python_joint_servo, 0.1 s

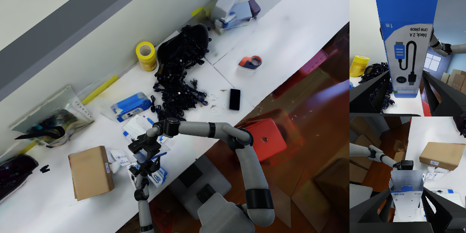R joints -66 29 -49 -89 43 41 -72, 452 68 384, -31 75 -58, 93 13 -33, 61. L joints 2 47 -23 -116 67 -10 -54, 432 35 315, 27 -86 44, -93 -12 34, 72. Camera 392 -71 1295, 11 -10 -99, -66 -75 0
right.servo_j([-1.147, 0.498, -0.858, -1.551, 0.749, 0.707, -1.263])
right.gripper.move(0.061)
left.servo_j([0.043, 0.829, -0.402, -2.033, 1.174, -0.169, -0.941])
left.gripper.move(0.072)

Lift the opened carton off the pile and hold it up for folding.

right.gripper.move(0.054)
left.servo_j([0.038, 0.821, -0.405, -2.030, 1.172, -0.166, -0.938])
left.gripper.move(0.046)
